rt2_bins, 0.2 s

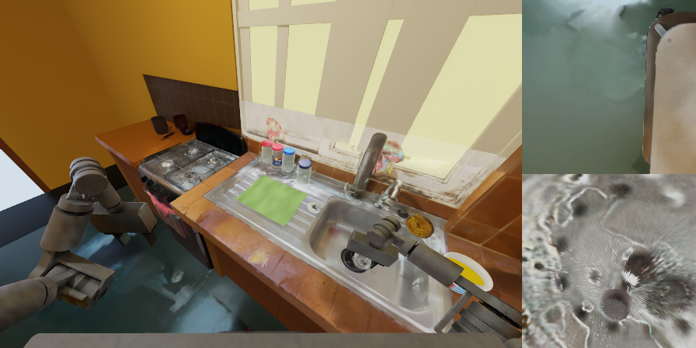R 457 -429 55, 10 -5 -99, -50 -86 -1, 72. L 402 401 292, -2 -2 -100, -2 -100 2, 82. Base. Camera 71 2 809, 80 0 -60, 0 -100 0

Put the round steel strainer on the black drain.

0 148 131 124 126 124 129 75 128 128 128 128 128 128 0 128 128 128
